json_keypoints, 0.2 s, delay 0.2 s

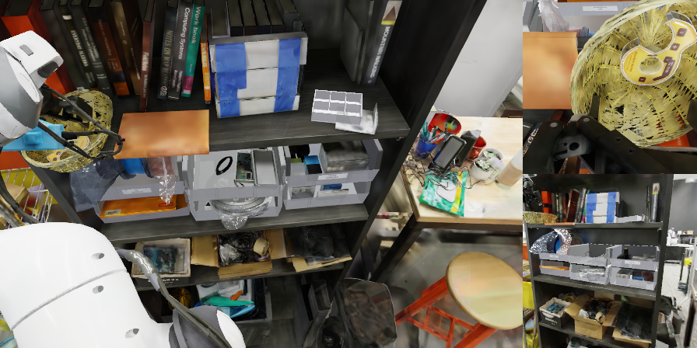R 433 458 591, 45 10 -89, -19 98 2, 81. Camera -16 3 1053, 63 8 -77, 13 -99 1
{"arm": {"points": [378.8, 445.3, 697.9, 442.2, 408.0, 590.3, 423.3, 507.7, 592.6]}}

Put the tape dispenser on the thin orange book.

{"arm": {"points": [375.3, 451.8, 691.8, 439.0, 414.2, 584.6, 417.5, 513.2, 584.9]}}
